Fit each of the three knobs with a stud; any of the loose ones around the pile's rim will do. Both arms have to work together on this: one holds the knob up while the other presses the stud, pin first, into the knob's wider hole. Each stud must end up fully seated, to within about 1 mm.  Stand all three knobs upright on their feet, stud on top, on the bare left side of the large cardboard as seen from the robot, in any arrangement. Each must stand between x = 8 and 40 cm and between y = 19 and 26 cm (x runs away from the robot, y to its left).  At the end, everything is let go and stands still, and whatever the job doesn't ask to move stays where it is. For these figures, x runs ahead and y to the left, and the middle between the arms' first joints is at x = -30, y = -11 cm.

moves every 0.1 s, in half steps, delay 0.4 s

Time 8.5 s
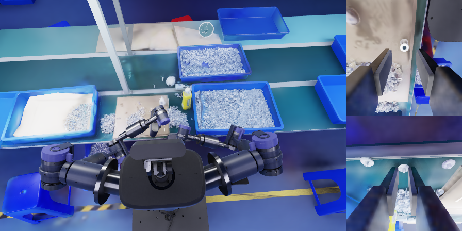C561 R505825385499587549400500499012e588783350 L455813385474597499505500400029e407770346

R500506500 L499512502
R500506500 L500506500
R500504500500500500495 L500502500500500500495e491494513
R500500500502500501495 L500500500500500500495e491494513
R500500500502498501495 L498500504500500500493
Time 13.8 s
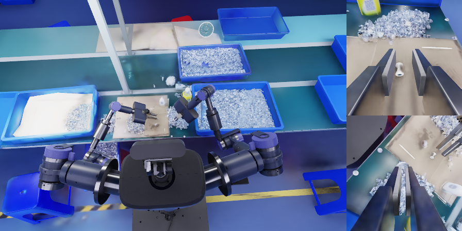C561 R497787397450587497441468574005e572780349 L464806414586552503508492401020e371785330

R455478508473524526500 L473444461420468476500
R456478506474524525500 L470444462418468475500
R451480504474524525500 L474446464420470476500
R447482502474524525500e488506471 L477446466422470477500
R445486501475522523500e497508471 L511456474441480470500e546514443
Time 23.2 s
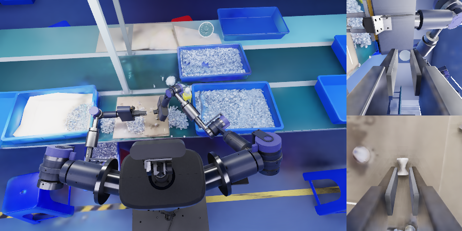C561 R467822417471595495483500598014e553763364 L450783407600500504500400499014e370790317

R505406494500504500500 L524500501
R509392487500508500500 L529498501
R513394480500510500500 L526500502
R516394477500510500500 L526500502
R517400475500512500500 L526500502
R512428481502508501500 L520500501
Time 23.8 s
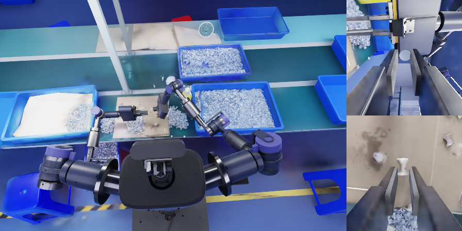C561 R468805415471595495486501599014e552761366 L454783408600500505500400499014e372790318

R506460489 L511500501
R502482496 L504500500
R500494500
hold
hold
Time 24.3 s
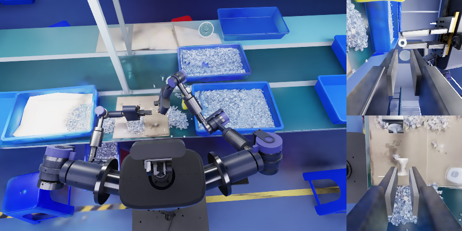C561 R472784410470596498493500600014e551758368 L459783408600500505500400499014e375790318

hold
L504500502
L507500504
L517500507
L525500508
L529498506
L528500503
L518500500
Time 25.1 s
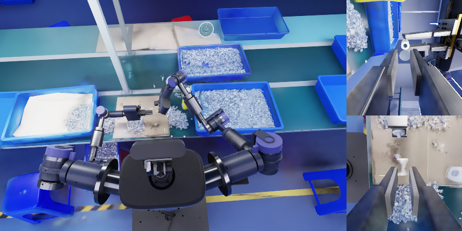C561 R472783410470596498493500600014e550758368 L461783409600500505500400499014e376789319

L509500500
hold
hold
hold
hold
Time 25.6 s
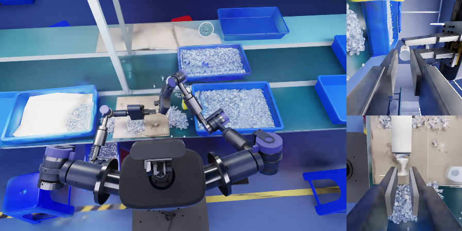C561 R472783410471596498493500600014e550758368 L466783410600500505500400499014e379789320

L502500501
hold
L504500500
L504500500
L504500500
L504500500
L504500502e486500502
L504500502e484500501
L504500500
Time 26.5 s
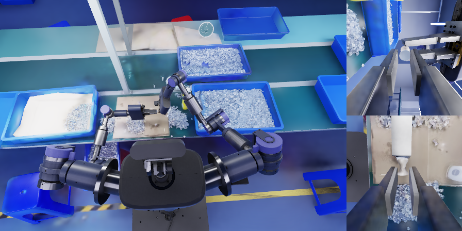C561 R472784410471596498493500600014e550758368 L467783410600500505500400499014e379789320

L504498500
L504498500
L500500500
hold
hold
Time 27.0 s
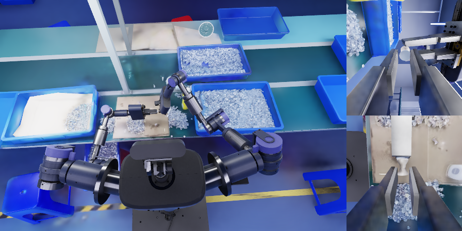C561 R473784410472596498494501600014e550758368 L468783410600500505500400499014e377789320

hold
R498500499500502500514
R498500499500502500514
R498500499500500500505
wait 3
R510500498 L488500501499500506500
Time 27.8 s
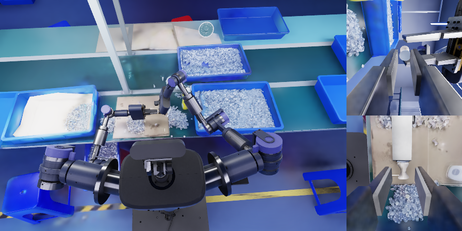C561 R472783410471596498494501600027e551758368 L468783410600500505500400499014e376789320

R520502497 L474502502499500511500
R542506488501500494500 L438512506499500529500
R567514480499500488500 L409520511498500546500
R572524470499500479500 L400530518499500554500
R568532461501498471500 L403536522498500555500e438474546
R565536453504498466495 L402538523499500558500e450470553
R563538449503498463495 L404536524500500556500
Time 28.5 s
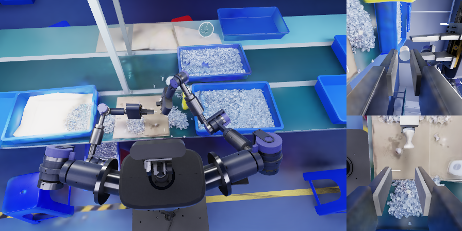C561 R480784408474597498494500600027e553760367 L457786411598520505520402502014e368787324

R560538450502498465491 L406536525498500555500
R562538451503500463491 L404536524497500557500
R563538449503500463491 L401534525499500558500
R561538448503498463493 L402536523497500557500e488462553
R556542453502498465500 L404534524498500555500e499466549
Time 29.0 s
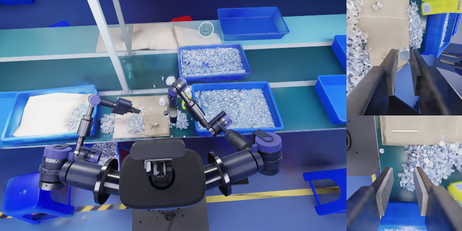C561 R499794395508600501492500600019e557765364 L429797417571571503571429504014e353778338

R552544457501498467500 L404534524498500555500
R539552468501498471500 L416544522497500553500
R526562480501500476500 L431554520497500548500
R513556489501500485500 L457558514498500538500
R505546496501500489500 L477556510500500527500
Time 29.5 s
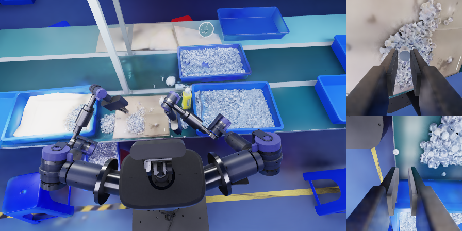C561 R513804383536593503491500600012e558769360 L406806422531595501595469505014e349769350

R501528498501500494500e501498503 L491538504500500513500
R501514498e503496508 L497518501499500506500e515508497
R502504501 L499506502e513506498
hold
hold
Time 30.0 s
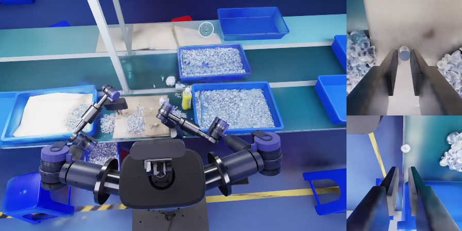C561 R517817380550587503491501600011e558772357 L395820425500600500600500505014e351765355

hold
L500500500500500500514
L498500499500500500512
hold
hold
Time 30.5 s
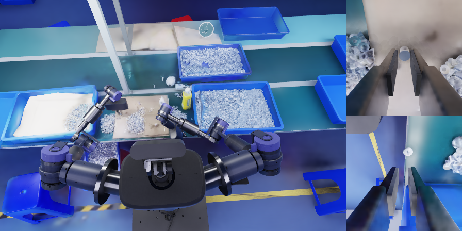C561 R517817380549587504491501600011e558772357 L395820426499600500600501505014e352766355

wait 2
R499504502 L500488500
R498506504 L500476500
R498510504 L513454500501506498500
R500510504 L523432503504512497500
R500510504 L556448509508530497500
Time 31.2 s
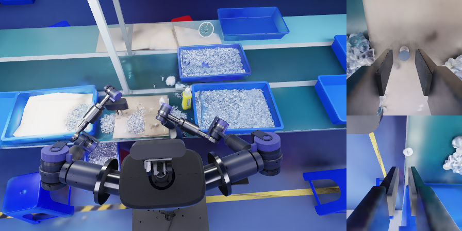C561 R517817380549587504491501600011e558772357 L395820426499600499600501505027e353765356

R498512504 L584472512512546495500
R501512503 L604488513513554493500
R501510503 L609496516513556493500e551502511
R499508502 L612498513513558493500e555502511
R500506500 L612496513513558493500
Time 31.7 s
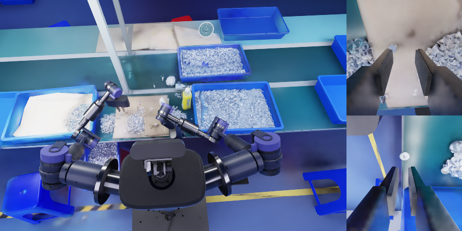C561 R516820381549587504491501600011e558772357 L406808427502600504599499484027e356763360

R500504500e503496511 L608498513513556493500
R500504500e503494511 L608498513513556493500
L588518509510544494500
R500502500 L565536509509532496500e534508495
L536536505505518498500e525512491
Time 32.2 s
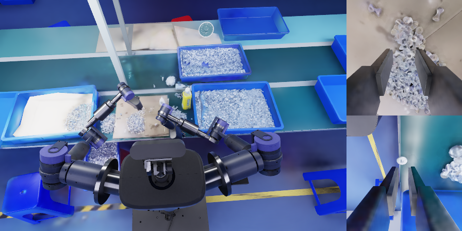C561 R516822381549587504491501600011e559772357 L435807431514598512575498434027e367762363

R500502500 L516526499501506498500
L504512500
L501504498
hold
hold
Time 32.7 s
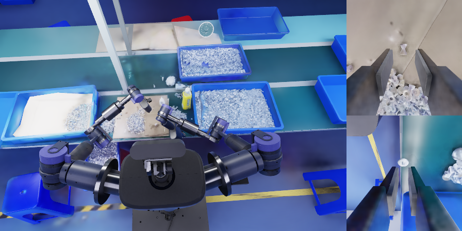C561 R516822381549587504491501600011e559772358 L450813433520597514555500417027e374762364

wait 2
R500504500
R501506498
R501508498
R500508500
R500506500
R500504500
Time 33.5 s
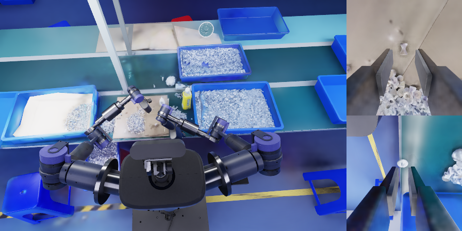C561 R516823382549587504491501600011e559772358 L449814433520597514555500417027e374762363

R500504500
R500504500
hold
hold
hold
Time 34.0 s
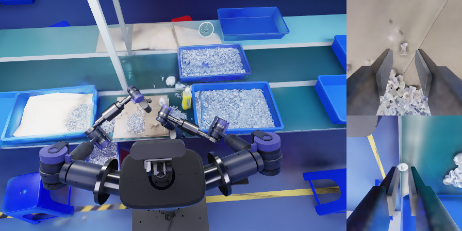C561 R516824382549587504491501600011e560772358 L449814433520597514555500417027e374762363

hold
R501500498 L501506503
R503500499 L502512505500502500500
L504526509500506500500
L506540510500506500500
L505536507
L503526504
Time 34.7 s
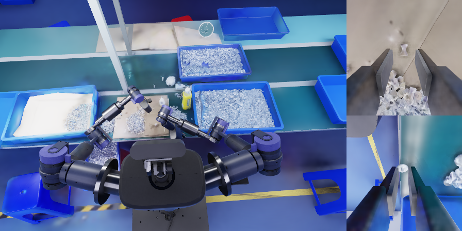C561 R516825382549587504491501600011e560772358 L450815433521597514555500416027e374762363

L500514500
L500508500
L500504500500502500495
L500502500500502500495
L500500500500500500493
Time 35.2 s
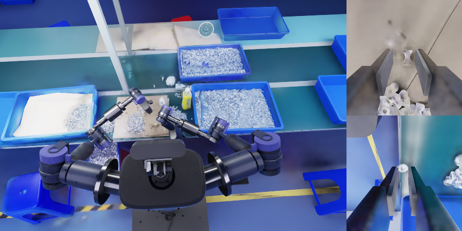C561 R516825382549587504491500600011e560772358 L451823435521597513553500415027e375763363

L500500500500500500493
L500500500500500500493
L500500500500500500493
L500500500499500502494
L500500500500500500494
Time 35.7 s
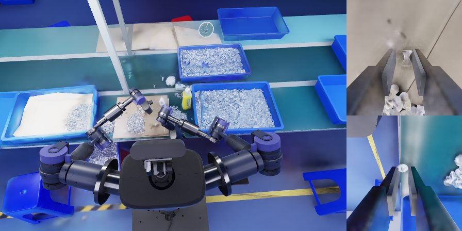C561 R516825382549587504491500600011e560772358 L451823435521597513552500415018e375763363

L500500500500500500495
L500500500500500500495
L502498501500500500507
hold
hold
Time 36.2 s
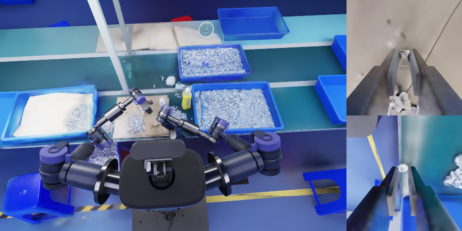C561 R516825382549587504491500600011e560772358 L451823435521597513552500415013e376763363

hold
R500496500
R500492500
R500494500
hold
R501502498
hold
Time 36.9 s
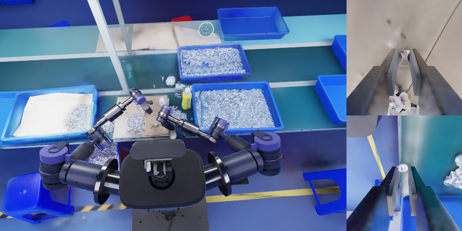C561 R517825381549587504491501600011e560772358 L451823435521597513552500415014e376763363

R501504498
R500508500
R500506500
hold
hold
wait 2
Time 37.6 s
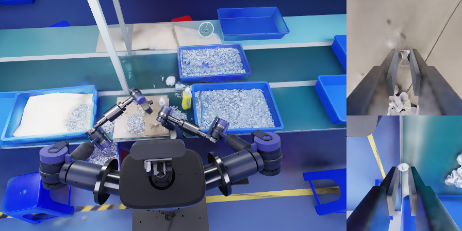C561 R517825381549587504491501600011e560772357 L451823435521597513552500415014e376763363

hold
R500500500500500500495
R500500500500500500495
R500500500500500500495
hold
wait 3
